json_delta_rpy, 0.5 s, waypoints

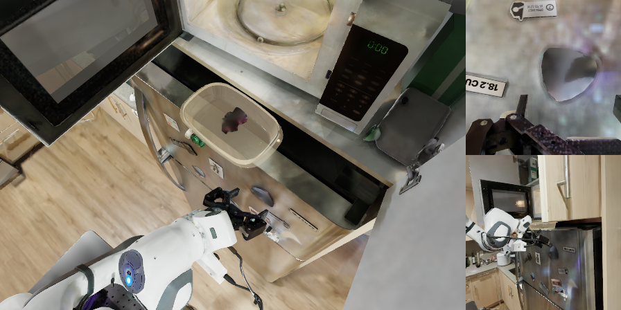R 517 -194 -165, 79 -21 -57, 12 97 -19, 88. Camera 297 -289 547, 37 26 -89, 58 -82 0

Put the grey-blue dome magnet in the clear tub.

{"arm": {"position": {"x": 8.4, "y": -1.4, "z": -20.0}, "rotation": {"roll": -2.0, "pitch": -0.6, "yaw": 1.9}}}
